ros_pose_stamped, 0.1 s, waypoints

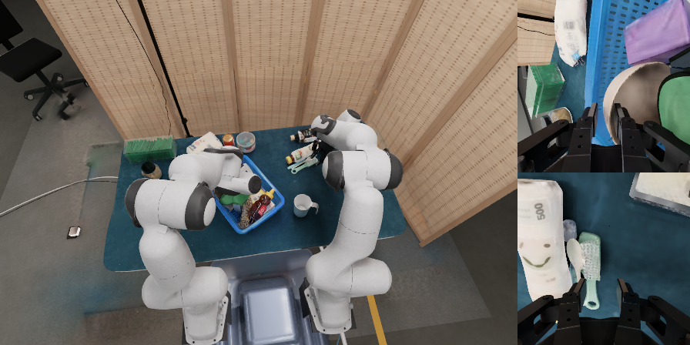R 615 -308 71, -3 35 -94, -89 -44 -14, 36. L 514 179 117, 52 51 -68, -49 -47 -73, 20. Camera -166 21 1248, 53 -2 -85, -8 -100 -2
right_pose: {position: {x: 0.6145, y: -0.3085, z: 0.0714}, orientation: {x: -0.843, y: 0.507, z: 0.104, w: 0.145}}
right_gripper: {position: 0.0362}
left_pose: {position: {x: 0.5139, y: 0.1792, z: 0.1166}, orientation: {x: -0.844, y: 0.360, z: -0.155, w: 0.366}}
left_gripper: {position: 0.0200}

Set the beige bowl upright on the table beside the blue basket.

right_pose: {position: {x: 0.6237, y: -0.3006, z: 0.0709}, orientation: {x: -0.844, y: 0.501, z: 0.101, w: 0.164}}
right_gripper: {position: 0.0356}
left_pose: {position: {x: 0.5142, y: 0.1780, z: 0.1168}, orientation: {x: -0.845, y: 0.358, z: -0.153, w: 0.366}}
left_gripper: {position: 0.0196}
